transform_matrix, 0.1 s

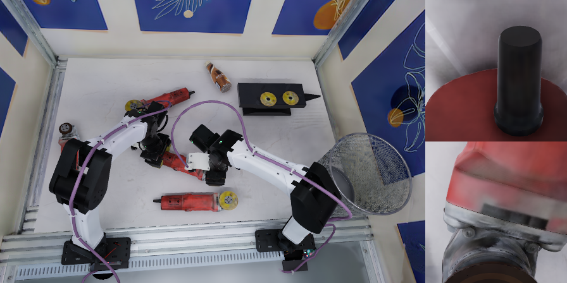R 233 -72 80, 3 3 -100, 100 -9 3, 63. L 305 107 30, -12 -24 -96, 92 -40 -1, 49. Camera -18 23 925, 39 -10 -91, -6 -99 9
right matrix: 0.087 0.996 0.034 0.233 0.996 -0.088 0.031 -0.072 0.033 0.031 -0.999 0.080; gripper: 0.063
left matrix: 0.378 0.918 -0.118 0.305 0.886 -0.395 -0.241 0.107 -0.268 -0.013 -0.963 0.030; gripper: 0.049

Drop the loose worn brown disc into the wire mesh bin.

right matrix: 0.086 0.996 0.034 0.233 0.996 -0.087 0.031 -0.074 0.034 0.031 -0.999 0.079; gripper: 0.036
left matrix: 0.378 0.918 -0.118 0.305 0.886 -0.396 -0.241 0.107 -0.268 -0.013 -0.963 0.030; gripper: 0.007
